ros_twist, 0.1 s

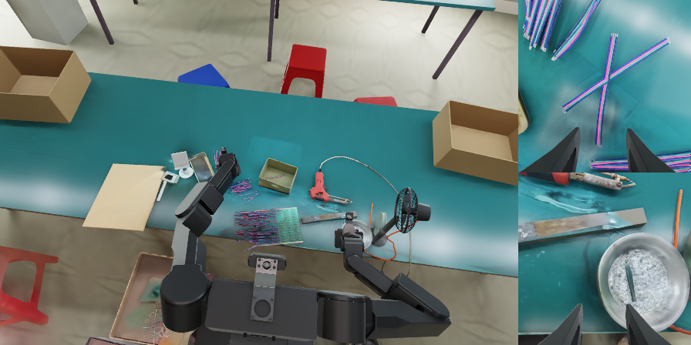R 350 -316 104, 57 -11 -82, 1 -99 14, 35. L 611 202 22, 12 2 -99, 38 -92 3, 38. Camera -102 18 1269, 52 3 -86, 10 -99 2

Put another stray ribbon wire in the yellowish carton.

right_twist: {linear: {x: 0.000, y: 0.000, z: 0.000}, angular: {x: 0.00, y: 0.00, z: 0.00}}
right_gripper: {position: 0.035}
left_twist: {linear: {x: 0.000, y: 0.007, z: -0.021}, angular: {x: 0.00, y: -0.01, z: 0.04}}
left_gripper: {position: 0.039}
